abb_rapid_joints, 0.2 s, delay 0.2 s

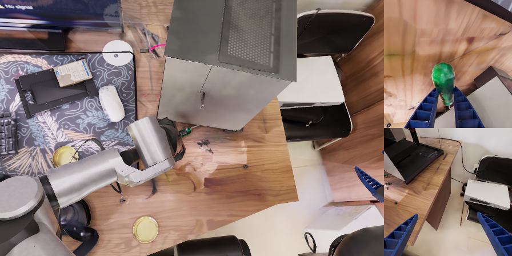R joints 48 -36 -48 -124 74 -57 35, 237 -421 203, 76 29 -58, 34 -94 -2, 102. L joints -51 51 -68 -105 -132 -52 91, 394 76 20, 31 -30 -90, 91 36 19, 23. Camera 169 191 866, 28 -19 -94, -11 -98 16
T_ROB_R: MoveAbsJ [47.7,-36.0,-47.8,-123.8,74.0,-57.4,34.9], vmax, fine, tool0;
T_ROB_R: g_MoveTo 102.2;
T_ROB_L: MoveAbsJ [-51.5,51.2,-68.3,-104.6,-132.4,-52.1,91.0], vmax, fine, tool0;
T_ROB_L: g_MoveTo 23.0;

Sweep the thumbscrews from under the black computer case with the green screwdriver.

T_ROB_L: MoveAbsJ [-56.3,52.9,-71.5,-97.0,-115.6,-44.7,116.7], vmax, fine, tool0;
T_ROB_L: g_MoveTo 0.0;
